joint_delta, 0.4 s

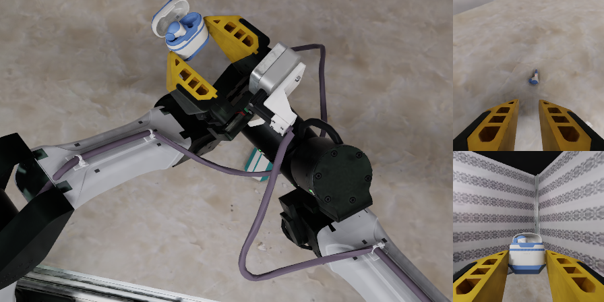R joints 39 98 57 67 -19 10, 346 46 375, 46 79 41, 87 -50 -1, 44. L joints -40 123 81 -4 -3 -4, 436 -39 54, 58 -39 -72, -55 -83 0, 22. Camera 154 -24 769, 23 4 -97, 19 -98 0

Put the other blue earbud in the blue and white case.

R500499498508499500456 L488535554522467481499
